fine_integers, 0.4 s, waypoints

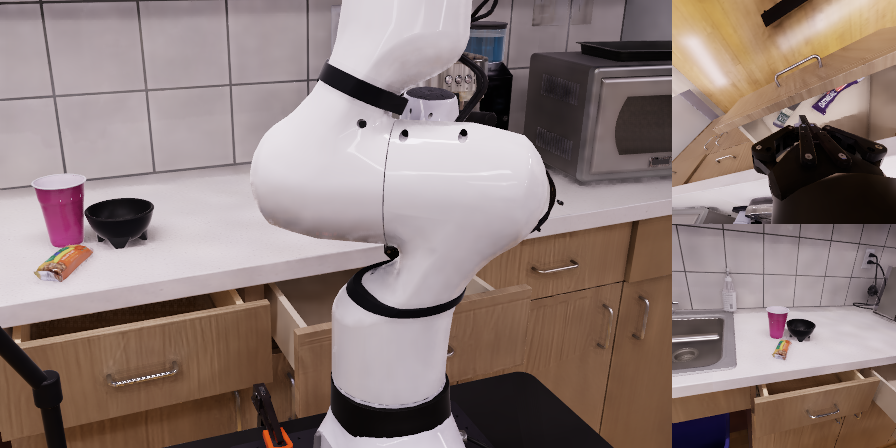R 412 -245 170, 23 -12 -97, 39 92 -2, 0. Camera -532 246 666, 88 -32 -35, -34 -94 0
41180,-24538,16978,5717,28335,-1025,0

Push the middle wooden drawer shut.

30312,-22751,15295,-540,31268,-73,4
